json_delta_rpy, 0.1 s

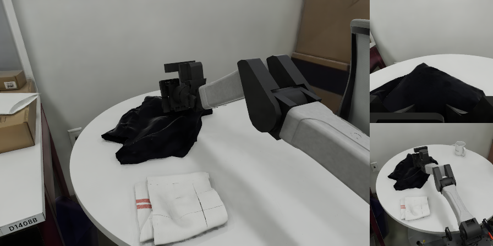R 720 188 54, 93 25 -27, 26 -97 0, 57. Camera -54 298 406, 86 -17 -47, -20 -98 0

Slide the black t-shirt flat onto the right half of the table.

{"arm": {"position": {"x": -0.2, "y": 0.4, "z": 0.1}}}
